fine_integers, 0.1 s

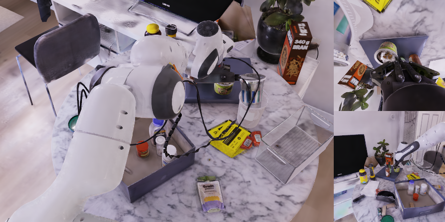R 842 -62 116, 37 -7 -93, -19 97 -15, 7. Camera -121 -228 1039, 60 23 -76, 36 -93 0
84239,-6242,11599,-3022,27527,-1555,680

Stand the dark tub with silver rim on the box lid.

85487,-5984,9241,-2557,27337,-1136,0
